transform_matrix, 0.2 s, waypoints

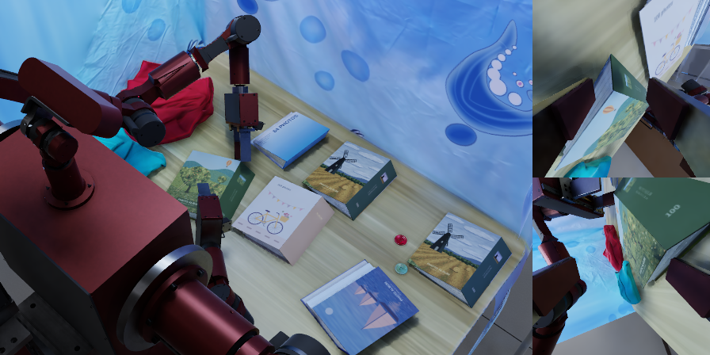R 305 78 78, 59 75 -29, -30 -13 -94, 92. L 487 125 51, -51 -48 -71, -33 -65 68, 52. Camera -256 -593 1300, 46 40 -79, 65 -76 0
right matrix: 0.751 -0.304 0.587 0.305 -0.643 -0.132 0.754 0.078 -0.152 -0.944 -0.294 0.078; gripper: 0.092
left matrix: 0.792 -0.334 -0.512 0.487 -0.587 -0.649 -0.484 0.125 -0.170 0.683 -0.710 0.051; gripper: 0.052

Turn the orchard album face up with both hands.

right matrix: 0.751 -0.301 0.588 0.313 -0.643 -0.131 0.755 0.081 -0.150 -0.945 -0.292 0.073; gripper: 0.091
left matrix: 0.785 -0.340 -0.518 0.478 -0.596 -0.644 -0.481 0.122 -0.170 0.686 -0.707 0.047; gripper: 0.051
